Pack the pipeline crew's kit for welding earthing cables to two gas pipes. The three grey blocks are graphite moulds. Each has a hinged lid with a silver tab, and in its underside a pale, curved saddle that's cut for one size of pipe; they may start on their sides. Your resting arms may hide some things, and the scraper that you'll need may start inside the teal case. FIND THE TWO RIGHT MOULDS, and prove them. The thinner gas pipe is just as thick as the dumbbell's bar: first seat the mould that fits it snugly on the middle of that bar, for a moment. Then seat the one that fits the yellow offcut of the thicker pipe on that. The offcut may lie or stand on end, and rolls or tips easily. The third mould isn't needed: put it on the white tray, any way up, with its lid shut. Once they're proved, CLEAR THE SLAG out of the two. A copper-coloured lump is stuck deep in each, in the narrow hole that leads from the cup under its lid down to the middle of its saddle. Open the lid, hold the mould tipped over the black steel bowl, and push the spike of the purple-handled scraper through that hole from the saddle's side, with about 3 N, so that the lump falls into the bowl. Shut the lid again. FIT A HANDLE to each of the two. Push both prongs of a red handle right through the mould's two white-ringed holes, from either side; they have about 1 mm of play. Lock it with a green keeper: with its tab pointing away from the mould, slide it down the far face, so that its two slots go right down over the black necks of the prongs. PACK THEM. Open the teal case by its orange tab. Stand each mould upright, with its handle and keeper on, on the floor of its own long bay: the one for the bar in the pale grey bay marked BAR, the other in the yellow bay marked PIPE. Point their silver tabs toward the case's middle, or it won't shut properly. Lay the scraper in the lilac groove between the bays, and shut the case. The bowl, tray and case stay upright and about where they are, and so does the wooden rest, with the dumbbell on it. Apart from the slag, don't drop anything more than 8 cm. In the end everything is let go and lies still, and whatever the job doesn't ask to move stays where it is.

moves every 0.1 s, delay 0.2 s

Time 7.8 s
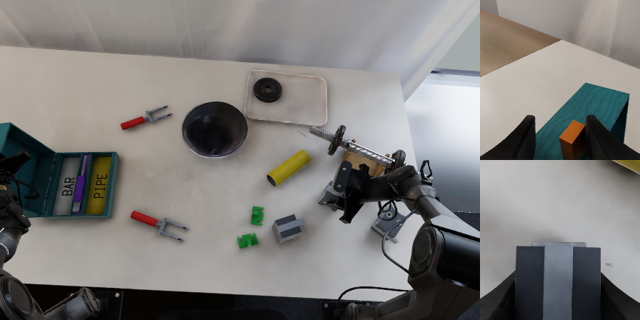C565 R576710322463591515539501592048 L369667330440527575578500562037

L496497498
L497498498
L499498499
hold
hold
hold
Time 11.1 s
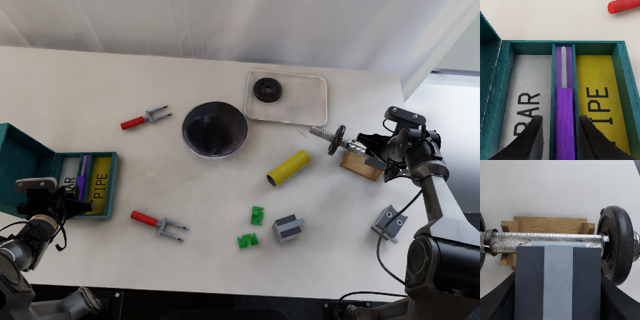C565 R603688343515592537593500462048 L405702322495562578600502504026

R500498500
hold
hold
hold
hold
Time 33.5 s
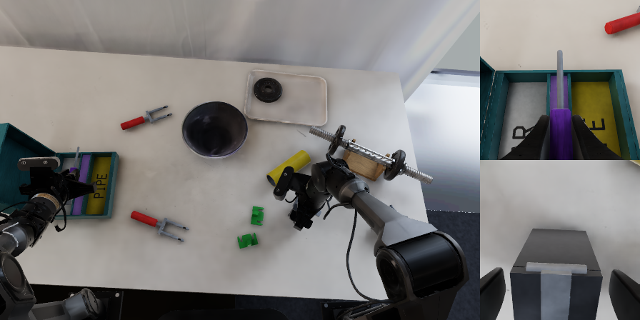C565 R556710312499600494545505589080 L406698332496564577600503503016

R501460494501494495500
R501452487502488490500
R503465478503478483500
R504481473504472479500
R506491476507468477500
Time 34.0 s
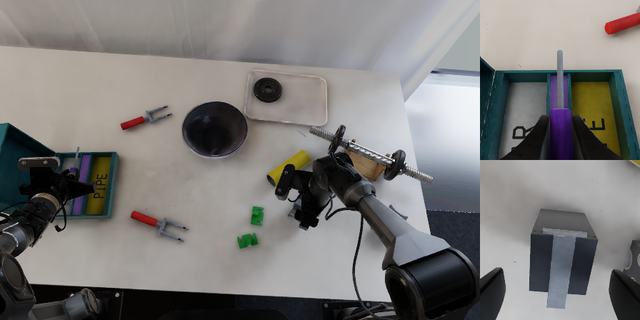C565 R557700311504600495539503592080 L406698332496564577600503503016

R507494478508467476500
R506492485511466477500
R504490491512466478500
R500492496513466479500
R496494500513466479500
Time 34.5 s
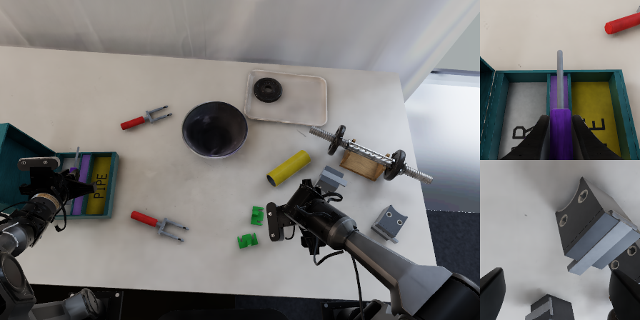C565 R557694302536592515486489598080 L406698332496564577600503503016

R490499502512466479500
R486502503510465480500
R482512502507465478500
R479521501504466477500
R481523499502472481500
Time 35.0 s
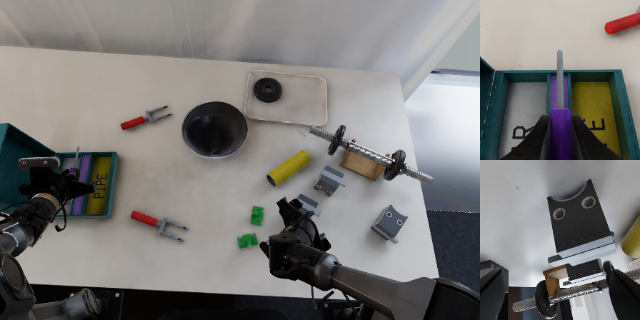C565 R554694302545575549435489576080 L406698332496564577600503503016

R484521498501478485500
R491512499501488492500
R496506500501495496500
hold
hold
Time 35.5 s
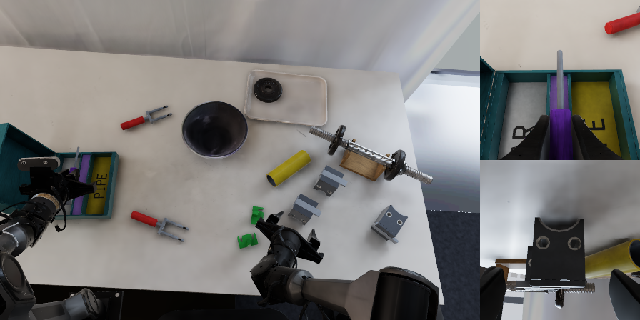C565 R547701302542565564413506550080 L406698332496564577600503503016

hold
hold
hold
hold
hold
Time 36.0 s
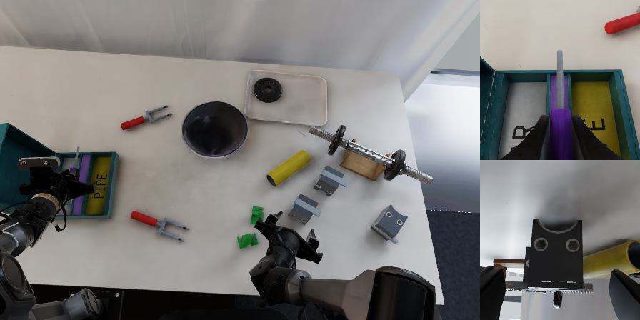C565 R547702302542564564413507549080 L406698332496564577600503503016

hold
R504506506500500501500
R507513512
R508518516499500502500
R508518517498500503500
R506515514498500503500
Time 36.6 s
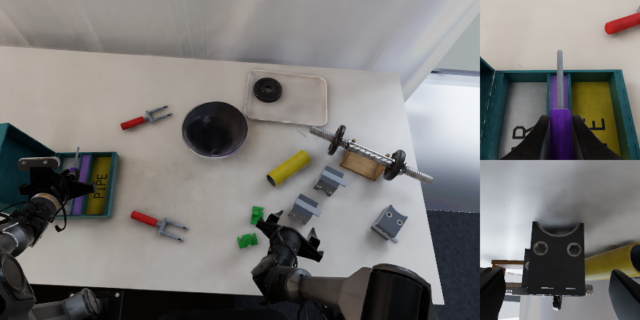C565 R547703304541564565413507549080 L406698332496564577600503503016

R505512512
R504510510
R504509508
R503507506
R503506505
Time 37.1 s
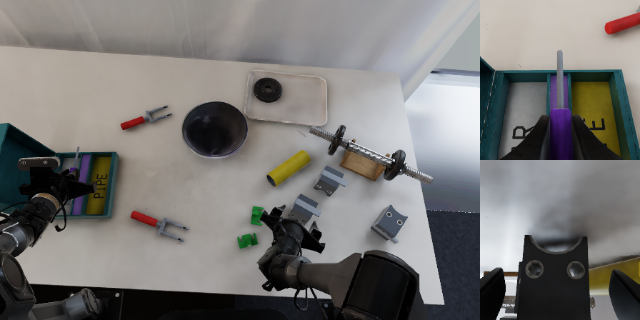C565 R550709309540565564412506548080 L406698332496564577600503503016

R503506505
R504507506
R504507506
R503505504
R502503502
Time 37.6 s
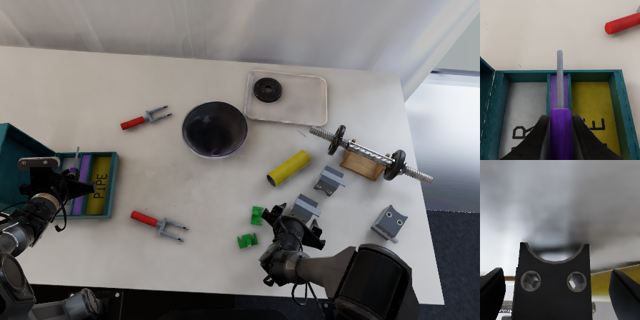C565 R551712312539565564412506548080 L406698332496564577600503503016

R502502501
R502502501
R501501500500501501460
R501501500500500501460
R500500500500500500460
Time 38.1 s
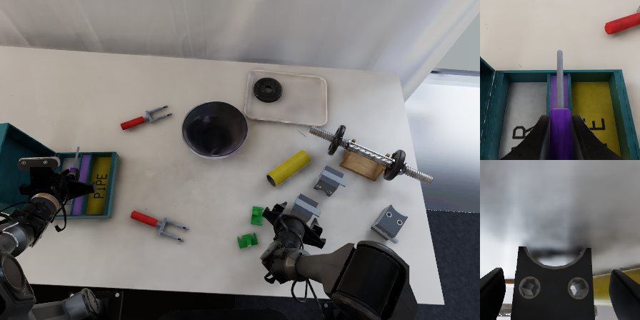C565 R552713312539566564413505548072 L406698332496564577600503503016

R500500500500500500460
R500500500500500500460
R500500500500500500460
hold
hold
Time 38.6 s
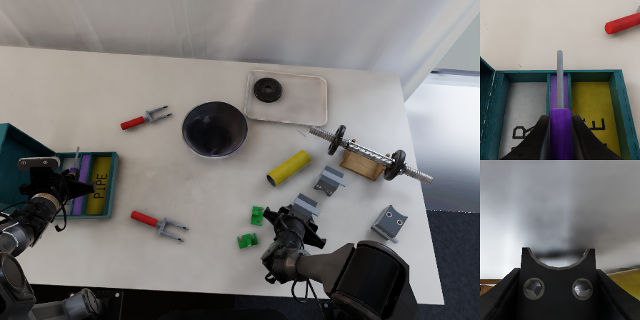C565 R552713312539566564413505548052 L406698332496564577600503503016

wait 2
R499487500 L508495507502506502490
R499474501500501501490 L516491513504511505490
R497465500501510510490 L531482523508522509490
R496461500502520519490 L544475531512530513490
R494470499503528526490 L555470533515535515490
R492482499503531528490 L561469531516536515490
R489489499503532530490 L565468525516537515490
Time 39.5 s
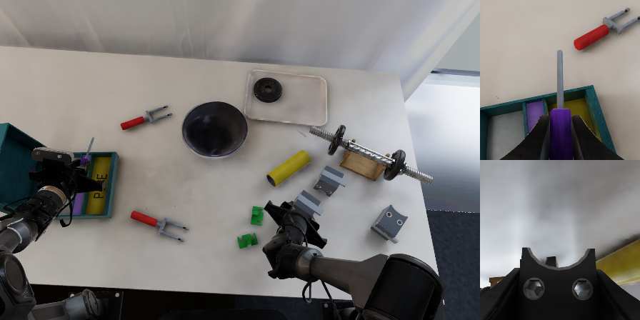C565 R551705312537571559419494558052 L416693338508557582597513481016

R486491500503533532490 L567468520517537515490
R481489502503533533490 L569468514518536514490
R478488503503533533490 L571468509519536514490
R476485505503532533490 L572469502521535513490
R475484506503532534490 L572469497521535512490
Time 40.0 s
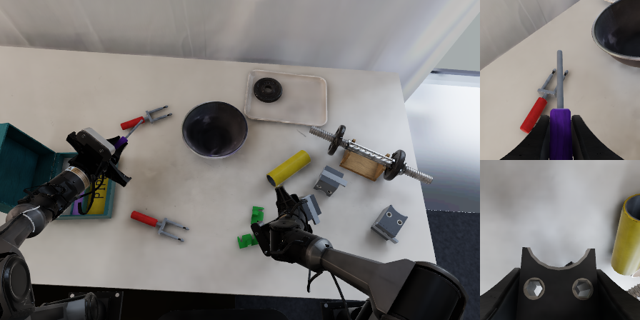C565 R548702311531583546461467586052 L442681346540543581572540443016

R473482508503532534490 L571469491522535511490
R471480509502533534490 L571469486523535510490
R470478511502533534490 L566471481522532508490
R470476513501533534490 L561473479521530507490
R469475516501532535490 L545479482516522504490
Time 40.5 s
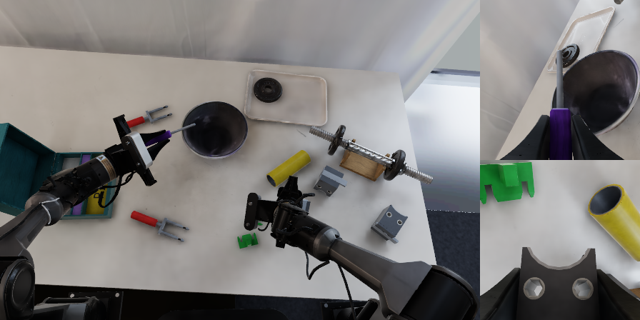C565 R541699312514591538519459589052 L471669343570529565533568434016

R468473518501532535490 L533485485512516503490
R468471520500532535490 L518492491507509501490
R468469521500533535490 L510495495503505500490
R469467524499532535490 L505497498501503500490
R471466526499532535490 L504497499
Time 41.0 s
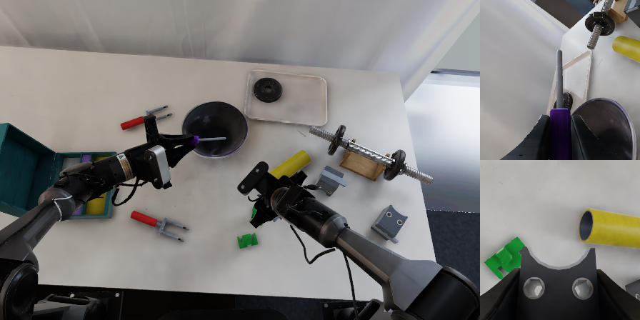C565 R531694317493593537571479567052 L485662336583522550513581442016

R472464528498532535490 L504497499
R473464529498532535490 L504498499
R475461531497531535490 L503498499
R477459533498531536490 L502499499
R480457534498529535490
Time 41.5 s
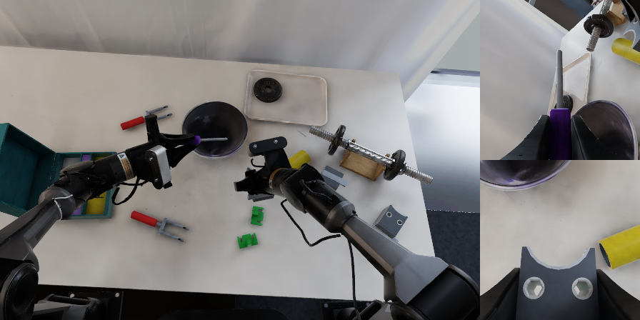C565 R522685326473587542595517527052 L486662336584522549512581443016

R483456534498528534490
R487462528499522527490
R490467522501516521490
R492475514503509514490
R493480510503504509490
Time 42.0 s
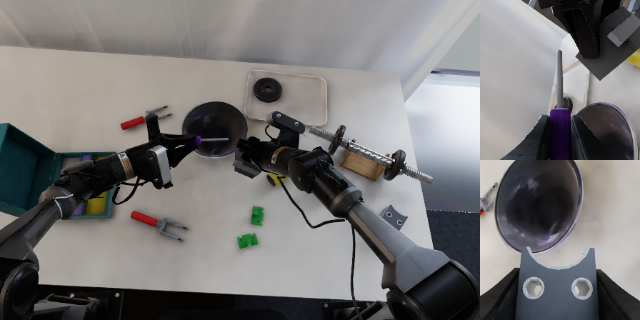C565 R517675336460576550584552488052 L486662336585522549512581442016

R494482508504502506490
R494483507504501504490
R495483506505501504490
R495483506505500504490
R495486505504500503490
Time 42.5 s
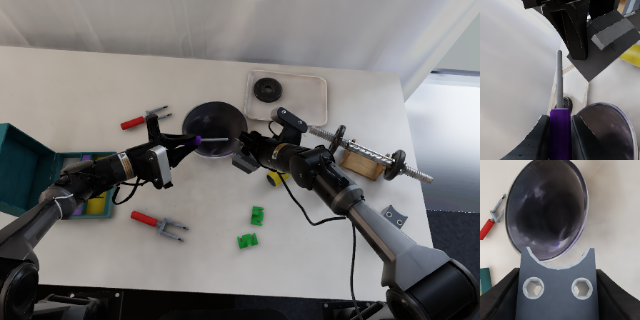C565 R516674338458574552580558483052 L486662336585522549512581442016

R496488503503500502490
R498492502
R499496500
R499498499
R500498499
